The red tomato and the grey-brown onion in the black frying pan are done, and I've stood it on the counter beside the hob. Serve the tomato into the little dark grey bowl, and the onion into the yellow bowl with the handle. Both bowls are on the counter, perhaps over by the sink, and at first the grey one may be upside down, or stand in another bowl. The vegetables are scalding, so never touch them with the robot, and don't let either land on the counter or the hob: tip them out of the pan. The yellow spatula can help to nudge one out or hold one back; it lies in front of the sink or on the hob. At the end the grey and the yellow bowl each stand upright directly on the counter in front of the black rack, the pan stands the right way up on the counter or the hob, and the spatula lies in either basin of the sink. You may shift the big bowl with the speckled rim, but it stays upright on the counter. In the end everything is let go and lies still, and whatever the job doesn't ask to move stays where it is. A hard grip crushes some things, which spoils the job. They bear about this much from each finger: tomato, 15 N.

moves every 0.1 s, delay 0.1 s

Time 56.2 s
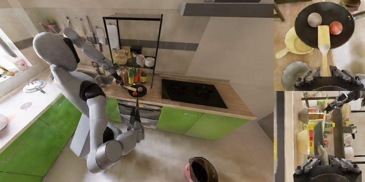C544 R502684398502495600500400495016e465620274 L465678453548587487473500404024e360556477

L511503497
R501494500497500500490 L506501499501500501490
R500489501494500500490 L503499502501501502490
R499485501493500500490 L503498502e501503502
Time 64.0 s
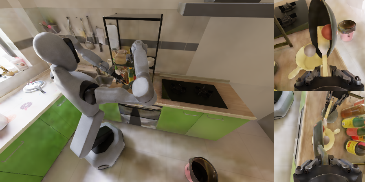C544 R504631440501594534501466594016e512579327 L470677462573566479460516410024e345572489

R500499504497501500490 L500500503
R500499504497501500490 L500500503500499499490
R500500504497500501490e490478508 L500500503
R499500504497500501490e487475507 L499500503500499499490
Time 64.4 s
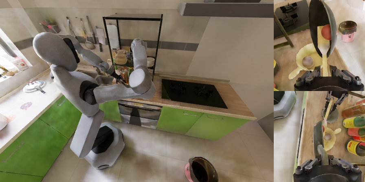C544 R504631442501595530501470595016e509571331 L470677463573565479461516410024e345573489

L500500503
R500500501 L501500503
R500500502498500501490e488480506 L500500503
R500500504e484474510 L500500503500499499490
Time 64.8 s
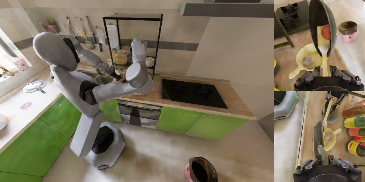C544 R504630443501596528501472596016e505564333 L470677463574564480461516409024e344573489

R501499503497501500490 L500500503
R501499503497501500490 L500500503500499498490
R500500503 L500500503
R499500503498500501490e486481510 L500500502
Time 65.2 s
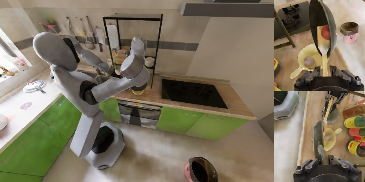C544 R504630445502597525501475597016e501556337 L470677464575563480462517409024e344573489

R499500503497500501490e482477512
L500500502
hold
hold
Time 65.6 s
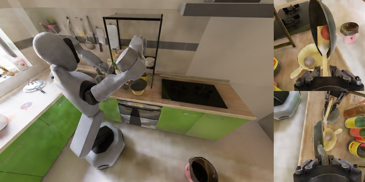C544 R504630447501597523501477597016e497551341 L470677464575563480462517409024e343574489

hold
hold
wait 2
R499502494502500500490 L500499499
R499503488505500500490 L500499498500500501490
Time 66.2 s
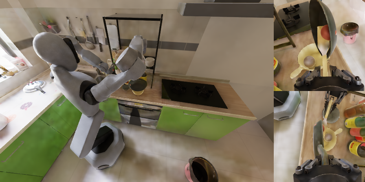C544 R504630446501597524501476597016e497552339 L470678464575563480462517409024e343574489

R499504485506500500490 L499499497500501502490
R498505485506500500490e494506470 L500499496501501503490
R498505485506499500490e492505470 L501498496501501502490
R498504484506499500490 L501497495500501502490
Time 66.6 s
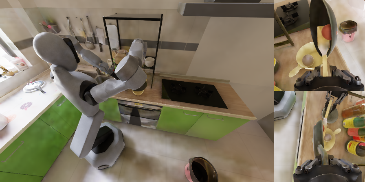C544 R504631441501595532501468595016e497556329 L469678463573565480461516409024e344573489

R498504490504500500490 L500499497
R497504491504500500490 L500497498500501501490
R496505490506499500490e498516474 L498498498500501502490
R496506488508499500490e497522469 L498497499501500503490
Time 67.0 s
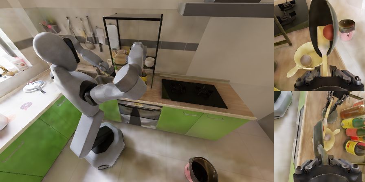C544 R503632437501592538501462592016e497561319 L468678462571567479460514410024e345572488

R496506486508499500490 L498497498501500503490
R495505488507499500490 L498496497500501502490
R493506489506498500490 L496497496500500503490
R493506489507498500490e497531474 L495497497500499503490
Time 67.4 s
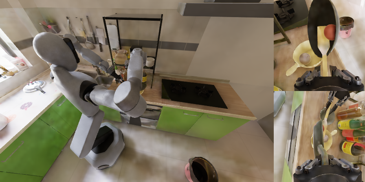C544 R502634432501588548500452588016e496573307 L467677462569570479459513410024e345570487

R493507489508498501490e492530473 L495497496500500503490
R493506489508498500490 L494497497500500503490
R494505492506499500490 L496497497
R494505492506498500490 L495498496500499502490
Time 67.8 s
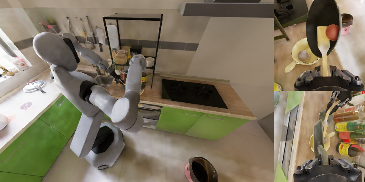C544 R500636427499583556498444583016e493583296 L465676461566572479459511409024e344567486

R494506491507498500490 L492498496499498503490
R493508490507498500490 L491497496499499503490
R493509490507498500490 L491497496500499503490
R495506493504499501490 L494499497
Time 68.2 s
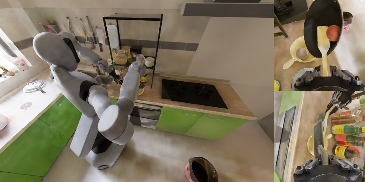C544 R498639424498577564496436577016e483584288 L462676460563575480460509409024e343566485

R494505494504499501490 L493499497500498502490
R492506494507498501490 L490499497499497503490
R491509492508497501490 L488498496500498503490
R492509492506497501490 L489498496500498502490
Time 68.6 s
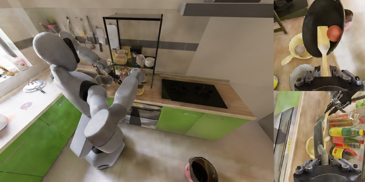C544 R496641421496572569494430572016e474584282 L459676458561577481463507407024e341564484

R491509493506498501490 L489499495500497503490
R491509494507497501490 L487500495500497503490
R490510494507497502490 L487499494500497503490
R491508495506498502490 L488500495499497502490
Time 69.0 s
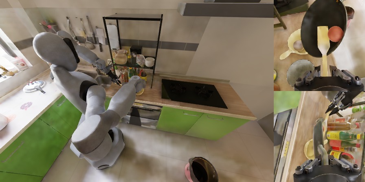C544 R493645417492566575491424565016e466585278 L454675457559579483466505406024e339563483

R491508496506497502490 L489500496499497502490
R491509496507496502490 L487501496500496503490
R490511496507496502490 L486501495500496503490
R492507498505498502490 L489501495500497502490
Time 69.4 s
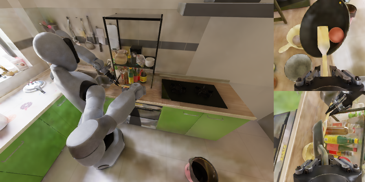C544 R491649415488559580489419558016e461589275 L450676455557581485471503404024e336561482

R491507499505498502490 L488502496500497502490
R491508499507496502490 L487502496500496502490
R490510498507496503490 L485503494500496503490
R493506500505498502490 L489502496500498502490
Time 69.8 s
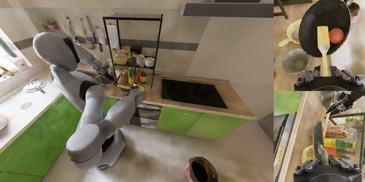C544 R488653413484553583488415552016e459592273 L445676454556582488476502403024e333561481

R493506501505498502490 L490502496500497502490
R491507501506496502490e503502500 L488503496500496502490
R490509500506496503490e505500502 L486504494500496502490
R493505501503498503490 L489499500
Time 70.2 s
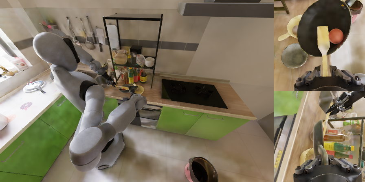C544 R487657412480548586487412546016e458595273 L441677453555583491481502402024e331560480

R495499503 L492493506
R496496504 L495490511
R496496504e504487504 L496490513
R496496503500499501490e504484505 L495489513e491490489
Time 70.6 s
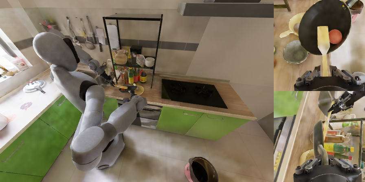C544 R486658412479547586488412545016e459594273 L438675454554584491482501402024e327559478

R495496503 L495489512e492488488
R495495504500499501490 L492492512
R495495505499500500490 L489496511
R494494505e503485505 L487497509
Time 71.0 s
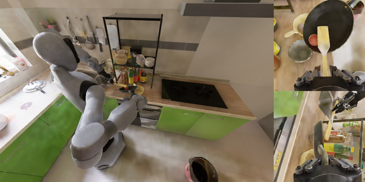C544 R487657413479548585487412546016e460590275 L436672458554584491482501402024e322557474

R493494505499499501490e504484506 L487497508e488494490
R494494505 L487497507e489493488
R495495505499499500490 L486497509
R495494505 L486497508
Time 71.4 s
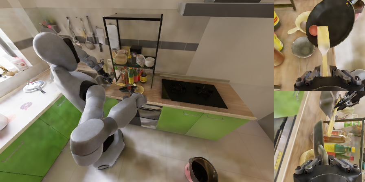C544 R486656414479550584486414549016e461586276 L431671461554584491482501402024e316556471

R494494505499499501490 L486497508
R494496504e503488505 L491498505e496493491
R494496505499499500490e503486506 L492498505e498491490
R494494506498499500490 L488499506
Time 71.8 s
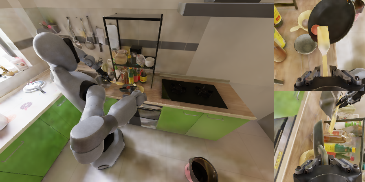C544 R486655415479552583486415550016e462584277 L426670464554584491482501402024e311556468

R495492506498500500490 L486499508
R495493506498500500490 L486499507500499501490
R494493506498499500490 L487498508e490497490
R494493506498499500490 L487498508e491496489
